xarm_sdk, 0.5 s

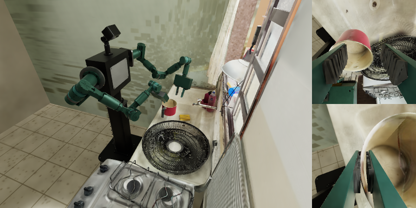R 360 147 171, 19 53 -82, 94 -34 0, 8. L 486 185 244, -11 -27 -96, 92 -39 1, 48. Camera 702 -1007 962, -28 78 -56, 94 34 0
right.set_servo_cartesian([359.7, 147.2, 170.8, 179.8, -34.6, 70.3])
right.set_gripper_position(83)
left.set_servo_cartesian([485.9, 185.4, 244.3, 179.7, 17.1, 67.0])
left.set_gripper_position(511)

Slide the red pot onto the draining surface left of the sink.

right.set_servo_cartesian([359.6, 147.1, 170.5, 179.9, -34.6, 70.2])
right.set_gripper_position(0)
left.set_servo_cartesian([486.0, 126.4, 246.8, 180.1, 22.0, 75.3])
left.set_gripper_position(504)
